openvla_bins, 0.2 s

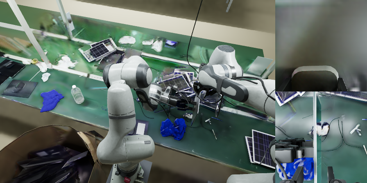R 379 24 1029, -1 61 79, 95 24 -18, 36. L 371 98 1137, 95 24 -19, 0 -61 -80, 64. Camera 1135, 0 -61 -79

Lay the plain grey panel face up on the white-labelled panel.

128 143 148 127 129 129 0 128 128 128 128 128 128 72
